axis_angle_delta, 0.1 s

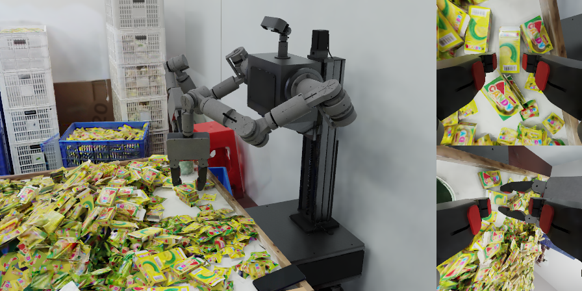R 396 -159 168, 3 69 -72, 5 72 69, 106. L 404 -65 30, -9 -31 -95, -95 32 -1, 77. Camera 903 1675 883, -32 -88 -34, -94 34 0

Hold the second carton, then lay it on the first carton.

right position: 0.3 0.1 0.2; rotation: 0.61 -0.71 -0.36 0.4; gripper: 10.6
left position: 0.0 0.1 -0.6; rotation: 0.76 -0.34 0.55 0.1; gripper: 7.2
